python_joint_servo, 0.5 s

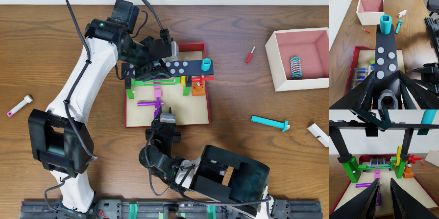R joints 68 115 36 61 71 18, 290 21 104, 99 -8 -11, -8 -100 1, 24. L joints -17 113 104 -63 42 64, 384 19 205, 2 -70 -71, -100 -4 1, 46. Camera 24 27 900, 32 0 -95, 0 -100 0
right.servo_j([1.180, 2.009, 0.630, 1.066, 1.235, 0.313])
right.gripper.move(0.024)
left.servo_j([-0.303, 1.968, 1.807, -1.108, 0.741, 1.125])
left.gripper.move(0.046)

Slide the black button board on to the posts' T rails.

left.servo_j([-0.295, 2.027, 1.899, -1.158, 0.734, 1.135])
left.gripper.move(0.001)
